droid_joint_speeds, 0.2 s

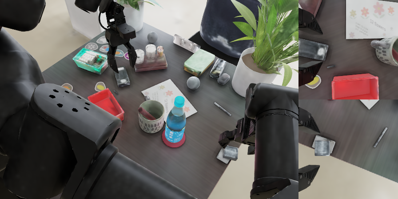R joints -51 -70 52 -99 -73 77 5, 441 -398 84, 16 8 -98, 47 -89 0, 74. L joints 77 136 57 -101 36 26 -50, 427 139 94, -7 -23 -97, -96 29 0, 64. Camera -5 -427 790, 44 42 -79, 70 -72 0

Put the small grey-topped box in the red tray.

[0.06, 0.05, 0.05, 0.06, 0.07, -0.10, 0.01, 0.31, 0.02, -0.02, -0.10, 0.26, -0.23, -0.51, -0.18, 0.40]
